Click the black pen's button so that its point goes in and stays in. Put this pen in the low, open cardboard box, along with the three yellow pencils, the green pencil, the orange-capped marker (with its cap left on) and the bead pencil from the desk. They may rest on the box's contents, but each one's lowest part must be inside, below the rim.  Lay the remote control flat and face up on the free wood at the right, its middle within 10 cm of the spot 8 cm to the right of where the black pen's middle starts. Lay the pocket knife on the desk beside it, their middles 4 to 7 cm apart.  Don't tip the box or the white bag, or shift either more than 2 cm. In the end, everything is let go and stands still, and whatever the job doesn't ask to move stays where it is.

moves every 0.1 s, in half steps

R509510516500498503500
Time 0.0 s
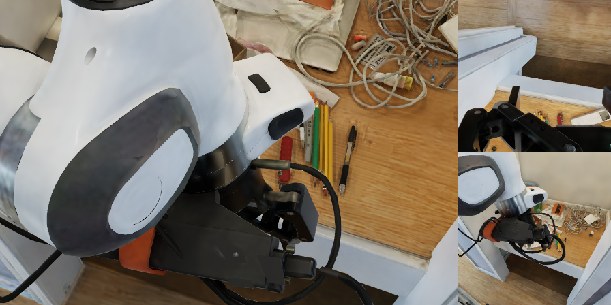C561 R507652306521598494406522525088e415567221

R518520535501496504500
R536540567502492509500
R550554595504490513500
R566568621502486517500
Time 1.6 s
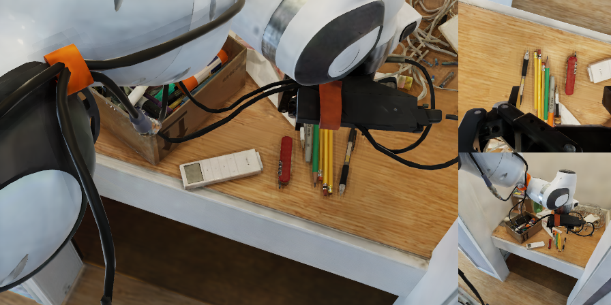C561 R538693367500600498400500509088e460574293

R550554576
R537532550
R525514531
R516502518
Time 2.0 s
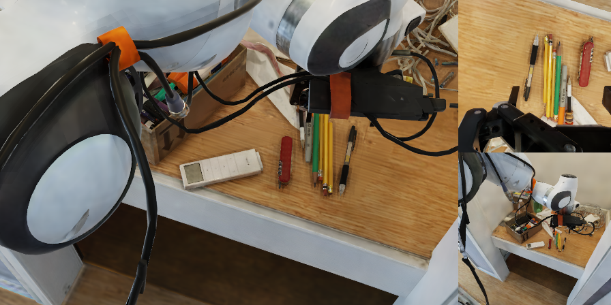C561 R543699373501600498400502509088e464580300

R508496512506498503500
R504496507504498504500
R501498504
hold
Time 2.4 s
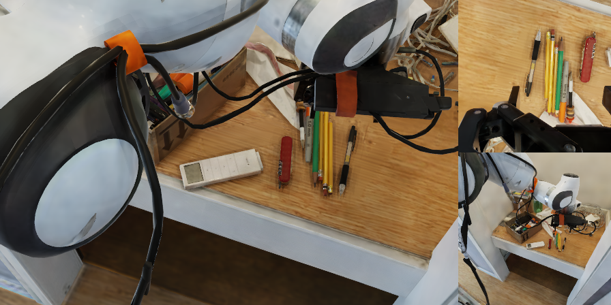C561 R544698375500600500400500508088e465581300

hold
hold
hold
hold
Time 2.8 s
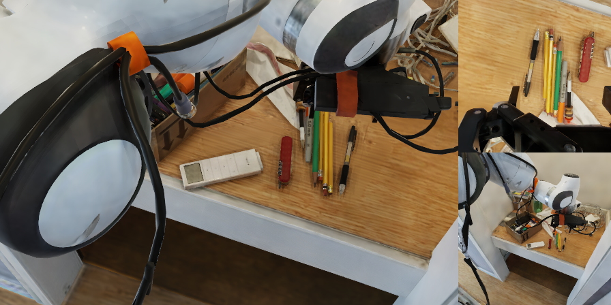C561 R544699375499600500400499508088e466581300

hold
hold
hold
R509518495500504500460
R517536492500510500460
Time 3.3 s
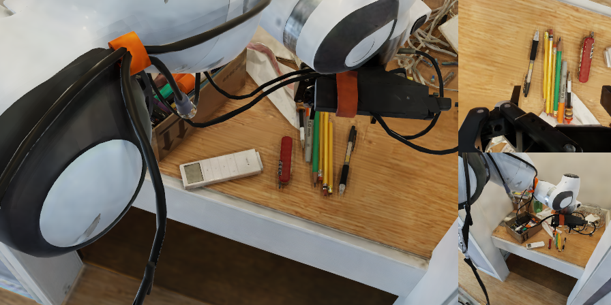C561 R544699374499600500400499508080e466582301

R530570486500518500460
R545596484500526497460
R547608487500528494466
R544608492500528494475
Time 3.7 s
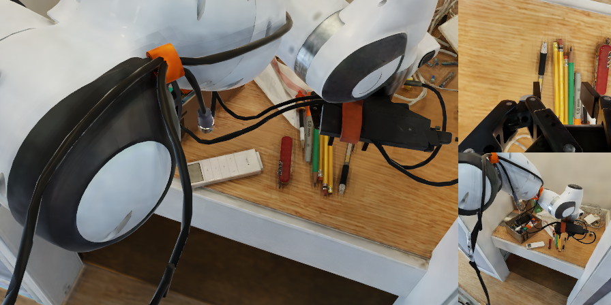C561 R548712371497600499402497517043e470587304

R533598500500520494485
R524586508502514493494
R516570512503510494500
R511558512503508494500
